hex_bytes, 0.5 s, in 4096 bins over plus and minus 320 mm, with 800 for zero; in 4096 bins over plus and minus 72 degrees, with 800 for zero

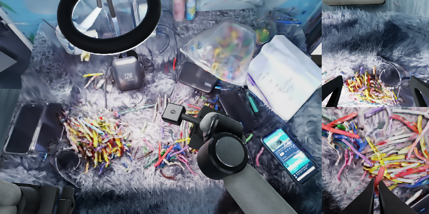R 68 607 168, -18 98 8, 38 -1 92, 5. L -253 529 10, 2 100 3, -100 2 8, 89. Camera 683, -4 92 39, 100 5 0

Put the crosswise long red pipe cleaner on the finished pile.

B5C71D88A7AD7305A0FFF80080080080080080001F
